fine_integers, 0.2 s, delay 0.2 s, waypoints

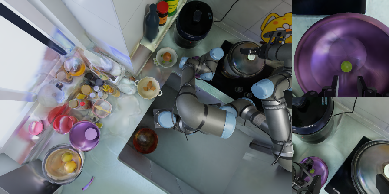R 378 -272 428, 48 0 -88, 0 -100 0, 88. L 406 -87 103, 7 3 -100, -82 58 -4, 34. Camera 79 353 1202, 10 -1 -100, -9 -100 0
37812,-27220,42808,30426,84,7706,8759,40583,-8694,10276,-14106,27168,-65,3373

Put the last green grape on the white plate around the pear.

37813,-27220,42809,30426,84,7706,8760,40861,-8584,8416,-14181,27144,-158,3315
